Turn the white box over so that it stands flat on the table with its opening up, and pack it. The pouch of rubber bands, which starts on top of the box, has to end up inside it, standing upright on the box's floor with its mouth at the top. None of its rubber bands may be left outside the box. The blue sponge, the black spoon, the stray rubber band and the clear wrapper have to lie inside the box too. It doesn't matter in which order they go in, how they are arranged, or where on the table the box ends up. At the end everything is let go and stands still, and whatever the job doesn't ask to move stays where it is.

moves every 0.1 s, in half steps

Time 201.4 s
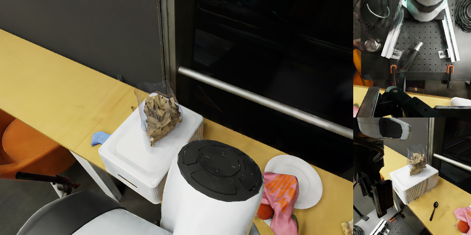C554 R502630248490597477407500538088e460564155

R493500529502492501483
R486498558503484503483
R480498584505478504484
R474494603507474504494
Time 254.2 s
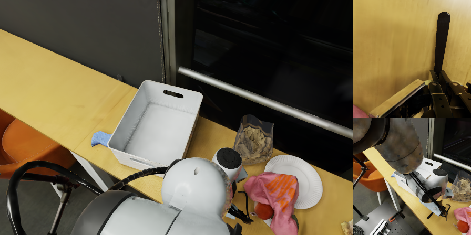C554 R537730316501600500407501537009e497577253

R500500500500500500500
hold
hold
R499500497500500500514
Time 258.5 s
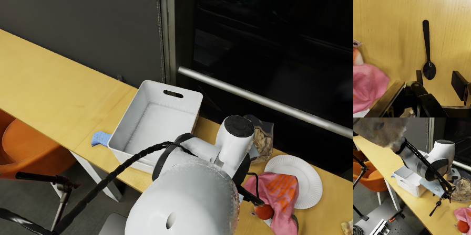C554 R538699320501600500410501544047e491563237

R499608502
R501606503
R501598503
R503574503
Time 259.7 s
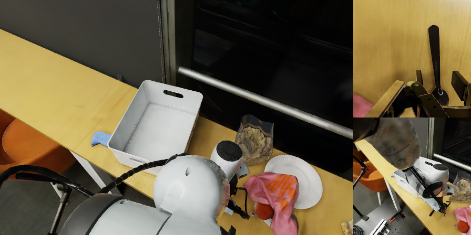C554 R538725318502600499411502545047e495575252

R503526511
R503526511
R501520511
R501514511
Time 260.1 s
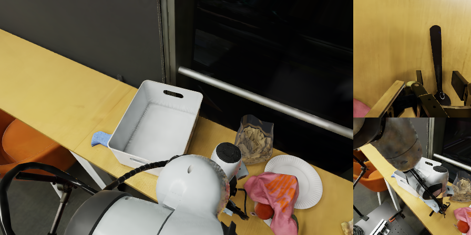C554 R538728318502600499411502545047e496577253

R501508511
R501506511
R501504511
R502506507
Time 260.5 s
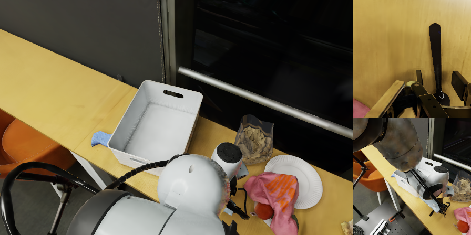C554 R538728319501600500410501545047e496577253

R501506504
R499504502
hold
hold
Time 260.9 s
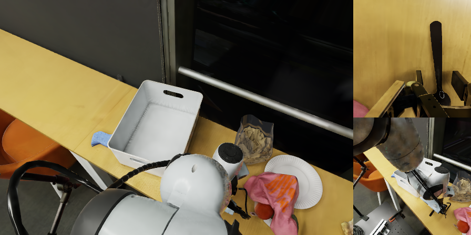C554 R538729320500600501410500544047e497578254

hold
hold
hold
R497502495499502502460
R494508494497502501460
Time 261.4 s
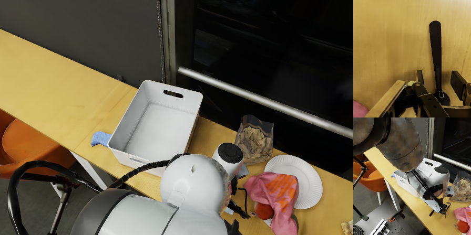C554 R538729320500600501410500544040e497578254

R494508492497502501460
R494508492497500501466
R495504494497500501474
R495502496499500502483
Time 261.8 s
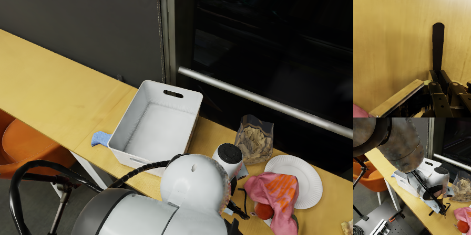C554 R537730319500600500410500544010e497578254

R497500497499500502491
R497500495499500502491
R499500496500500500491
R499500496
R499500496
R499500496
R499500496
R497500495
R497500495
R499500497
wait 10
R494456506
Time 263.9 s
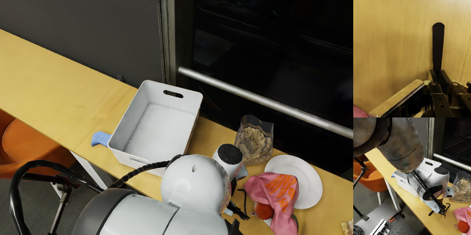C554 R537730319500600500410500544010e497577254

R491412516
R488370526
R485338527
R484324524
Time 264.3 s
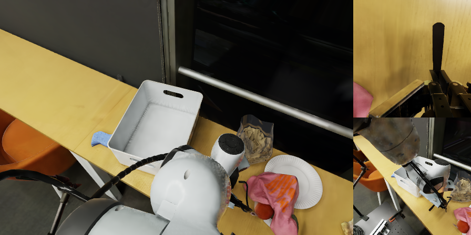C554 R536716323499600502410498543010e494571248

R485322521494504500491
R483330526494504498491
R483338535494506498491
R474362563497504495491
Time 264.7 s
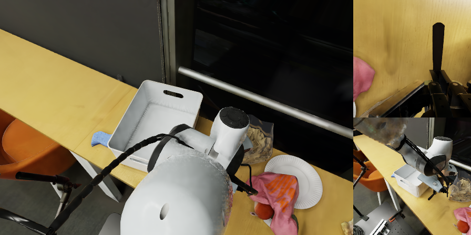C554 R532693328498600503409497542010e490563237

R465384585500504494491
R462422595500504494491
R462456597500504494491
R466478596499504491491
